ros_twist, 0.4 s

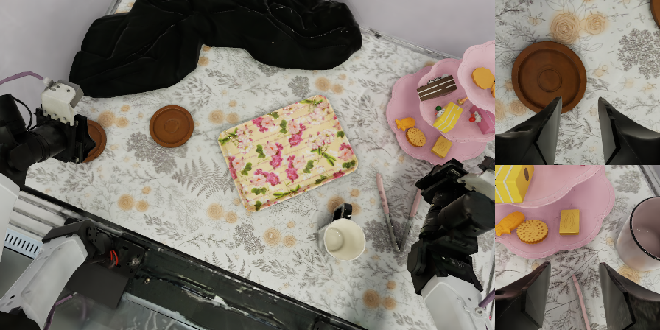R 412 -345 119, 89 -26 -37, -28 -96 1, 49. L 210 415 89, 60 3 -80, 2 -100 -2, 36. Camera 153 2 765, 19 8 -98, 36 -93 0

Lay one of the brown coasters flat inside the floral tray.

right_twist: {linear: {x: 0.000, y: 0.000, z: 0.000}, angular: {x: 0.00, y: 0.00, z: 0.00}}
right_gripper: {position: 0.050}
left_twist: {linear: {x: 0.001, y: 0.002, z: 0.001}, angular: {x: -0.01, y: -0.01, z: 0.00}}
left_gripper: {position: 0.036}
